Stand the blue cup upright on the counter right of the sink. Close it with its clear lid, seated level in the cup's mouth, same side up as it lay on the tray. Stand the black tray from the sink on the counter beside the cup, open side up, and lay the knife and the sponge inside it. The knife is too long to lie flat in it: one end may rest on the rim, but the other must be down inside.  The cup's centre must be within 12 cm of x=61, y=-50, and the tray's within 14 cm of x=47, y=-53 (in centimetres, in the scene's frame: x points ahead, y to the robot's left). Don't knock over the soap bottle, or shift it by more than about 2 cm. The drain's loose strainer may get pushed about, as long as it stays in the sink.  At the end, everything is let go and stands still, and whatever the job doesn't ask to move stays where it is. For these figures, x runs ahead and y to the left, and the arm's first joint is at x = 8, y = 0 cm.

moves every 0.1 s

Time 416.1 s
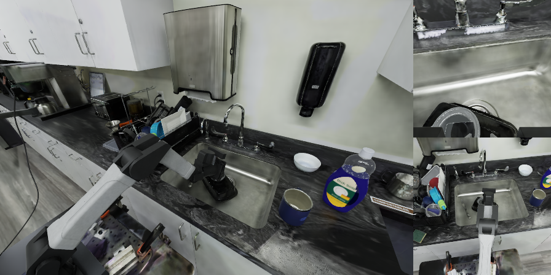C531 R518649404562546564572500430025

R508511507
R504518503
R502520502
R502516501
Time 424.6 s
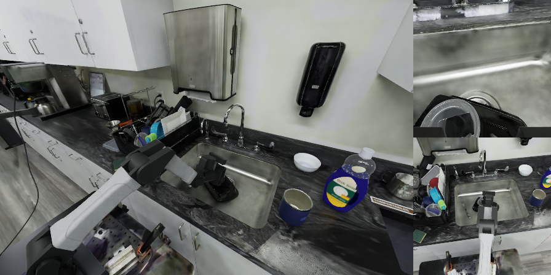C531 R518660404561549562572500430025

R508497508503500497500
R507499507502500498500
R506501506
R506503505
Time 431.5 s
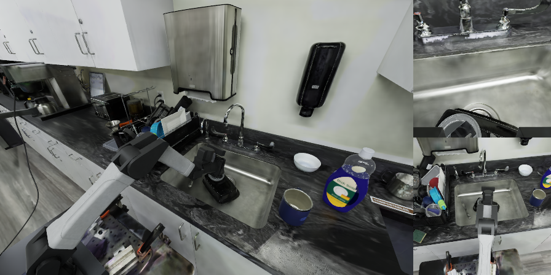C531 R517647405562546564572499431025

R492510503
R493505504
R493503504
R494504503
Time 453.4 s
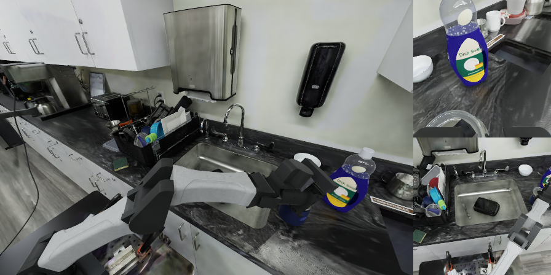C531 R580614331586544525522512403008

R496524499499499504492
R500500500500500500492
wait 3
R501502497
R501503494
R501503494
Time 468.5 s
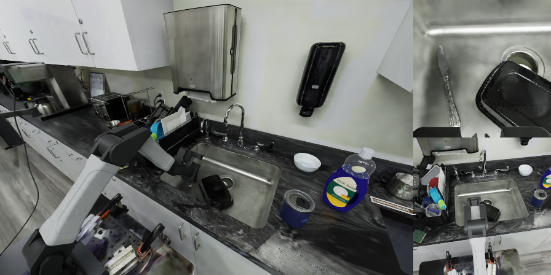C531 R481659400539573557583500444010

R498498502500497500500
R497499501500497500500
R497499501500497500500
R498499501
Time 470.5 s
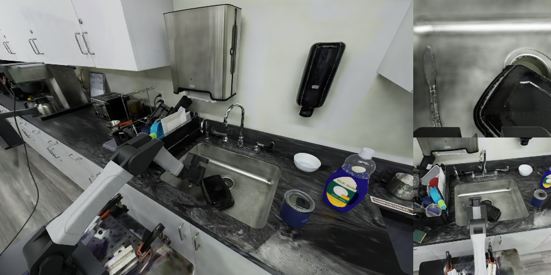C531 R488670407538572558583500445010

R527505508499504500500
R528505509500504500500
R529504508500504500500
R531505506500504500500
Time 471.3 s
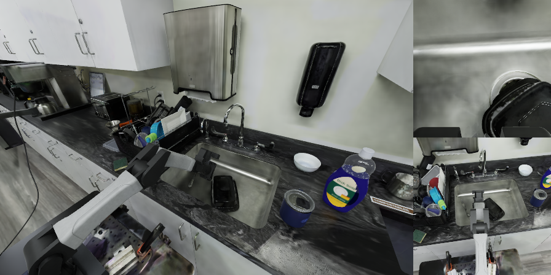C531 R503671417540572556581500442010

R532506501504505497500
R532506500506505495500
R531505498508505494500
R531503498510505493500
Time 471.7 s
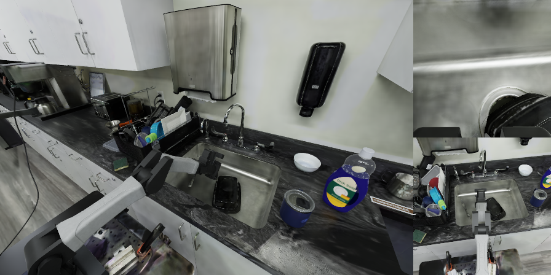C531 R511670420546564561580500440010

R523490500508504494500
R514478502506503496500
R509466506505503496500
R510452509506503496500
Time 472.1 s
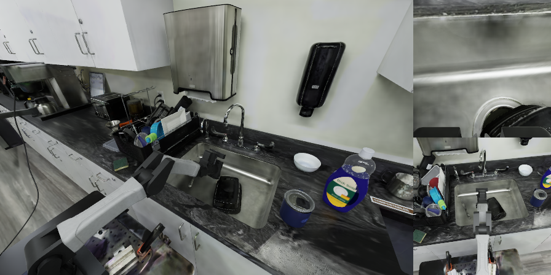C531 R515669421550559564579500439010

R513438503507507499500
R515426499508511502500
R513435488507516508500
R511452477505520513500
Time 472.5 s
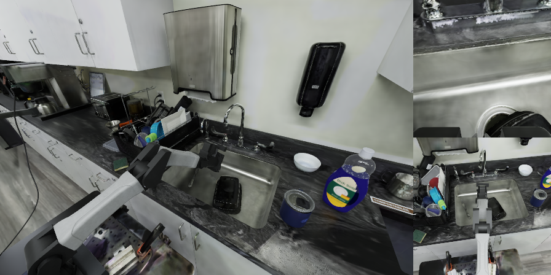C531 R515654422551559563575505434010

R507473468503523517500
R507487461501524518500
R508490458501525519500
R509486459501525518500
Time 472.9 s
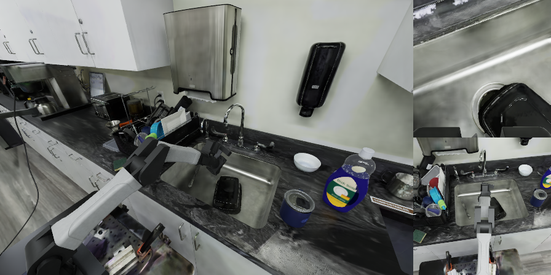C531 R512655411547572551559517421010

R509478464502525517500
R510472467503525515500
R510471468504525514500
R509472468503525514500
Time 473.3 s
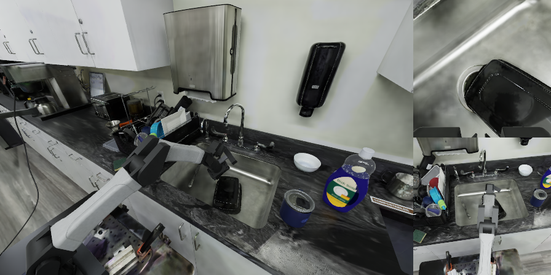C531 R511654400541582539538524410010

R508476466502524516500
R507479467502524516500
R510477471504524515500
R512471475505524513500
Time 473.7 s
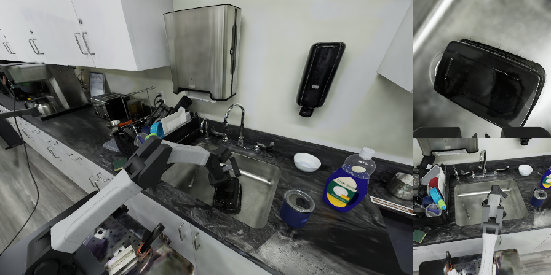C531 R508656387529592525512522403010

R513468478506523513500
R512468479506523513500
R513470479506522512500
R512474478505522513500
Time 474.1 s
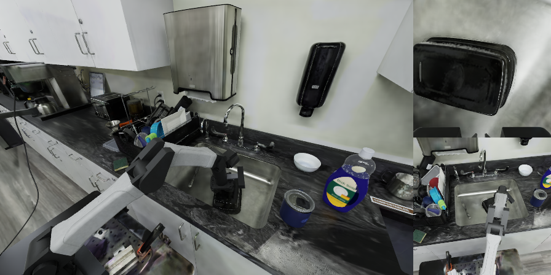C531 R507653377516597519488521403010

R511484475503522514500
R512495475502521513500
R510503483501516509500
R505520486499511507500
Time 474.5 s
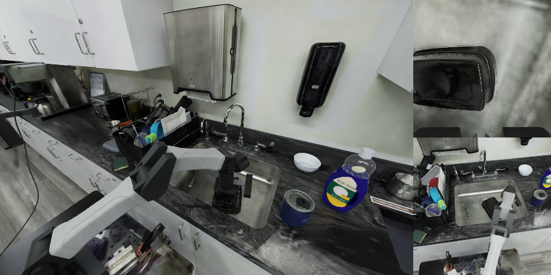C531 R510649370508598518470520407010

R502528489498507505500
R501528490498505504500
R503523492498505502500
R506518494499504501500
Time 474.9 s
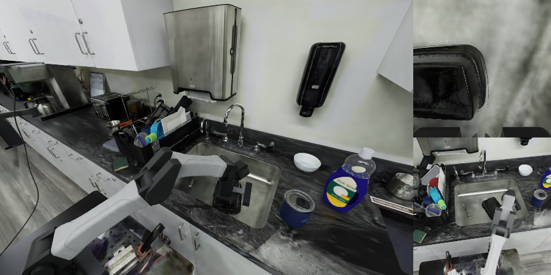C531 R508657369504599516467516407010

R507514495499504500500
R507514494499504500500
R506513493499504500500
R507513494499504500500
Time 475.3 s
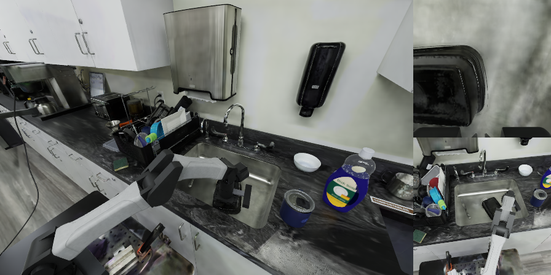C531 R508660369504599516467516407010

R507514494499504500500
R507513494499504500500
R506511493499504500500
R507507494499504499500
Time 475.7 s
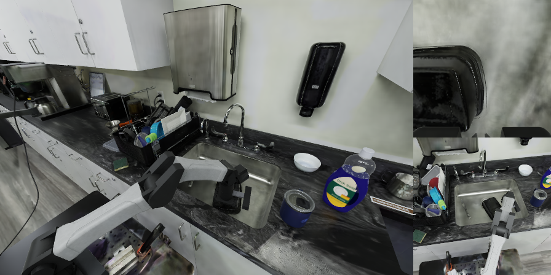C531 R508662369503599515467516407010

R507505494499504499500
R506505493499504500500
R506505493499504500500
R505505494499503500500
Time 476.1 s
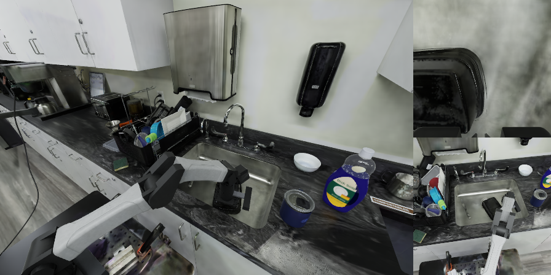C531 R509663368504599515466516407010

R504504495
R503502497
R502500500
hold
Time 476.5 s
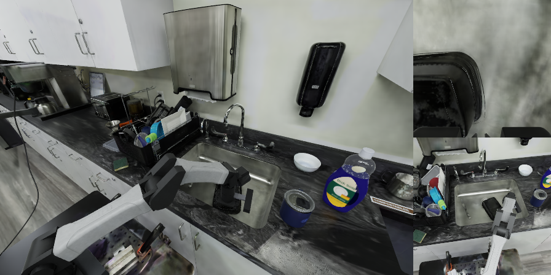C531 R510663367504599515464516408010

hold
hold
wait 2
R497507499498503501500
R496514498497505501500
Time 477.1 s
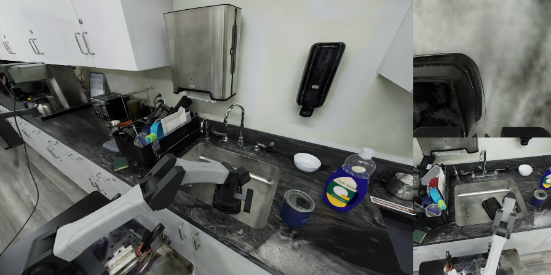C531 R510664367504599515463515408010

R495520498496507502500
R493523497495509502500
R495523500497509502500
R498520505500508500500
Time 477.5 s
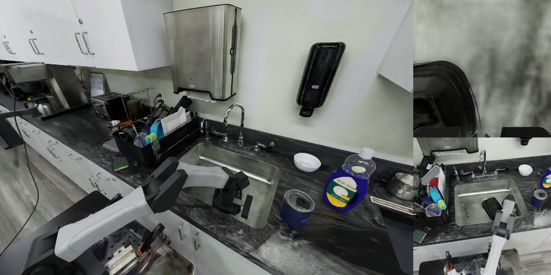C531 R510671366505599511455512411010

R501513513503505499500
R502507518506503498500
R503504522508501497500
R504500525509500496500
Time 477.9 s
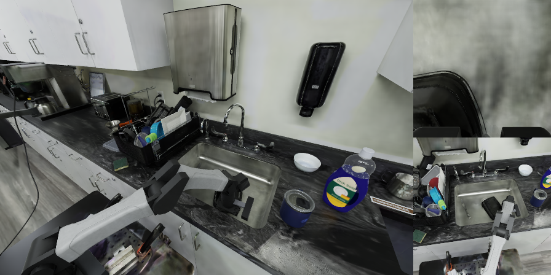C531 R514674370511598515452519414010

R500500525510499498500
R498501526510498499500
R493503519508498501500
R494501518507498501500
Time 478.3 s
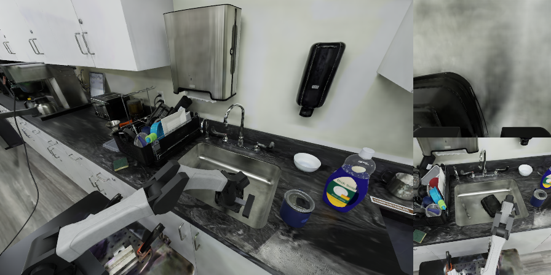C531 R517674375516596523453528416010

R496498517506498500500
R496497517506498500500
R500492518506498499500
R503487519506497498500
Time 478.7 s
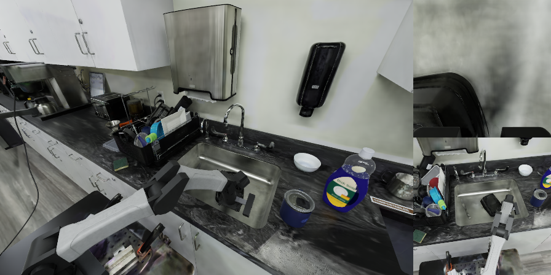C531 R519673377518595526453532417010

R502488517505497498500
R498491513504498500500
R495495511503498501500
R495495511503498501500
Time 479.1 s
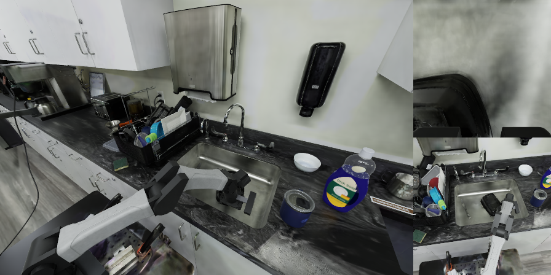C531 R520672378520594527454533418010

R495495511503498500500
R495495511504498500500
R495495510503498500500
R494495510503498501500
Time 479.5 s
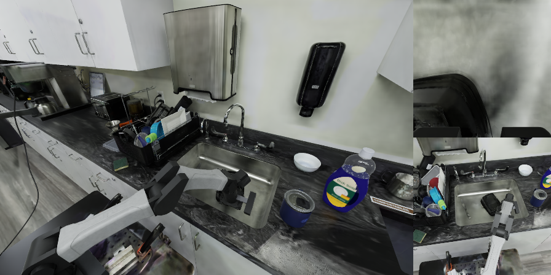C531 R520672378519594528454533418010

R495495509503498500500
R496495509503498500500
R497495508
R498494507
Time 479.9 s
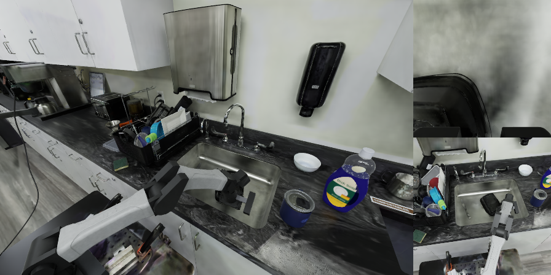C531 R519672379518594528454534418010

R499494506
R499494506
R500494506
R500494506
R506483508503499497500
R512473510504500496500
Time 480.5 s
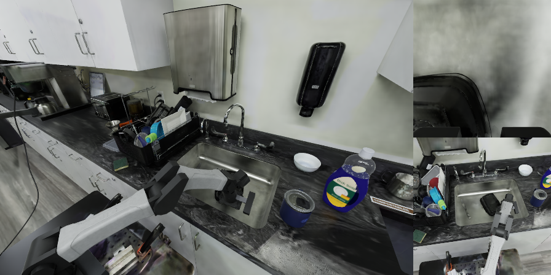C531 R519672379518594529454534418010

R518462512506500494500
R525452514507500492500
R523450511509500490509
R521449509510501488509
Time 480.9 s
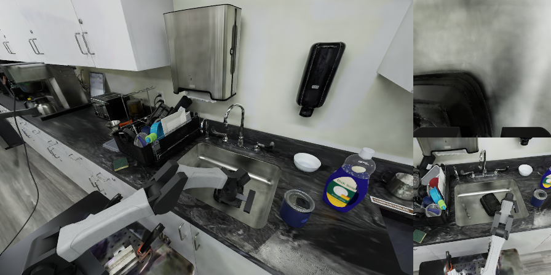C531 R518670379518594530455535418013

R516449507514501486521
R515441509517501485516
R515438511520500484517
R517437514521500484510
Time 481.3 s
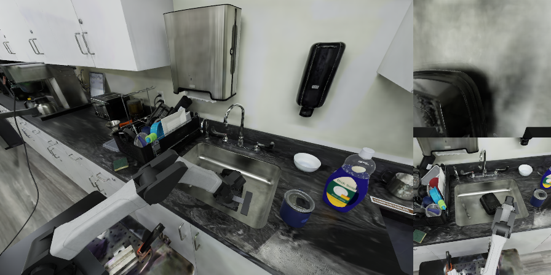C531 R517666379527587542461549422034

R517441516521499484508
R517445518521499484500
R517450520519500486500
R517455520518501487500
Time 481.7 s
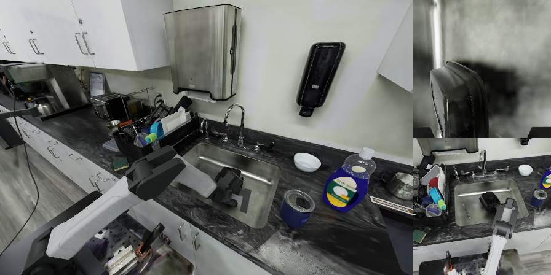C531 R517658385532571562473570434036

R519461516514503488494
R520469510509506490494
R519480504504508493500
R516488500501508494500
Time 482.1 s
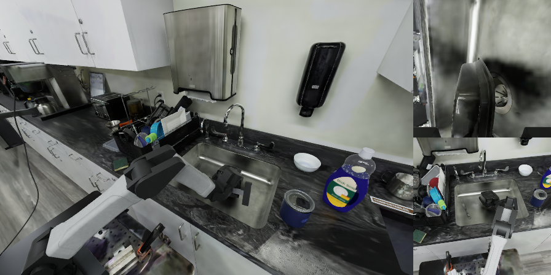C531 R519649392536557574482582446030

R515495496499508496500
R514500492497508497470
R513503489495508498470
R513504488495508498485
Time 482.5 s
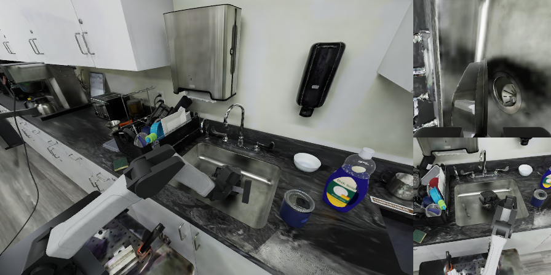C531 R519646394536553577482584449008

R515506487493509497492
R515506487493509497493
R515506487493509497493
R515506487493509497493
R515506487493509497493
R515506487493509497493
R515506487493509497493
R515506487493509497493
R515506487493509497493
R515506487493509497493
R515506487493509497493
R518493489495509495493
R521480490496509493493
R519467488496509490493
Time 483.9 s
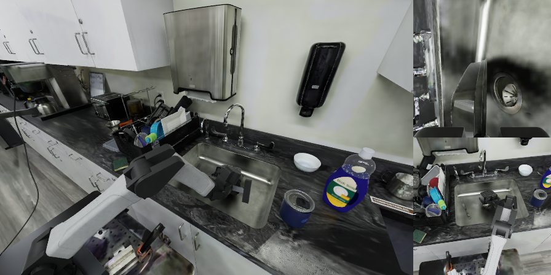C531 R520645393537553576483585449005

R516455486496509487494
R506448481495506486500
R498444478494504484500
R492445476493502483500
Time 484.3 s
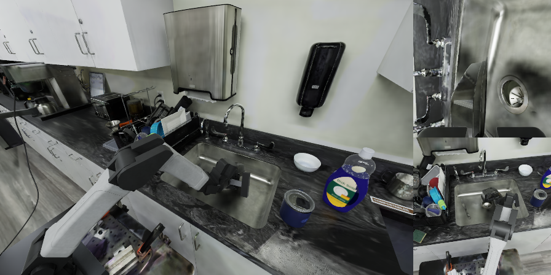C531 R518633390544551574490585448003

R490449474493502483497
R488453473492501484497
R487456471491502484497
R486456470491502484497
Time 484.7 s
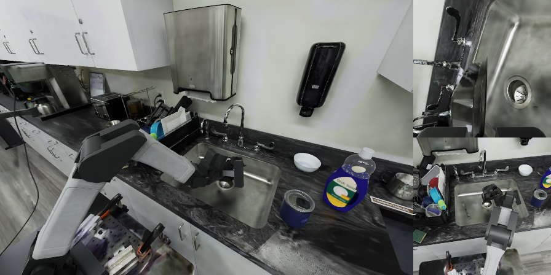C531 R511618385549548573502583444003

R486456470491502484497
R485457471491501484497
R485459470491502484497
R491473476492502488497
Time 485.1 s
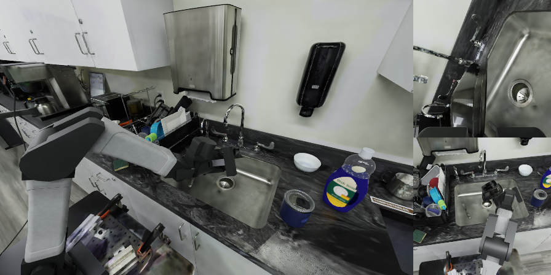C531 R505604380553544573515580441003

R499487481494503492497
R503500485494504496497
R503506485494505498497
R504504486495505498497
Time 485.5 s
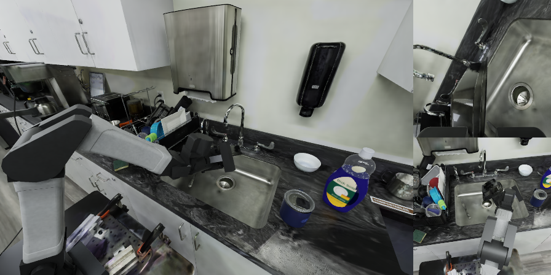C531 R504602379554543572518578440003

R503503486495504498497
R503500488497504498497
R504495492498503498497
R504494495
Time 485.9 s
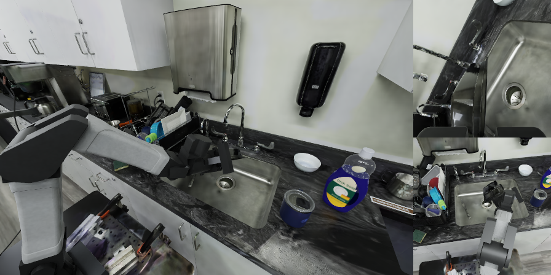C531 R504603376556545569518575437003

R503496497
R502498499
hold
hold
R500490491496500494497
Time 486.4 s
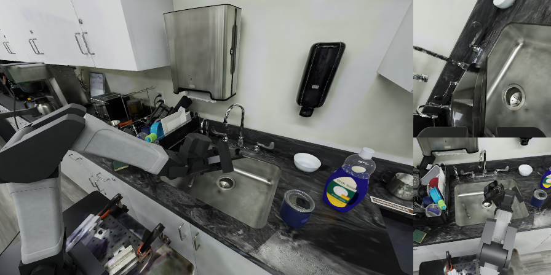C531 R504602376557545569518575436003

R500481482490500487497
R500472475487501482497
R501469472485501478497
R501474470483501478497
